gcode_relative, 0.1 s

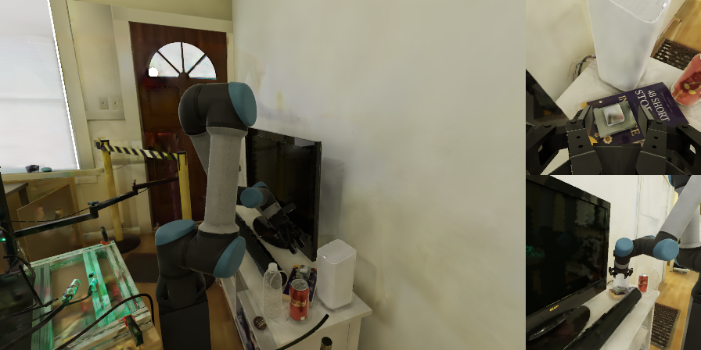R 452 32 142, 33 -62 -72, -88 -47 0, 52. Camera -44 -722 676, 40 88 -25, 91 -42 0

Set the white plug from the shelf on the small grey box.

G91 G1 X-0.2 Y0.4 Z0.7 A0.0 B0.0 C0.0 S52.3
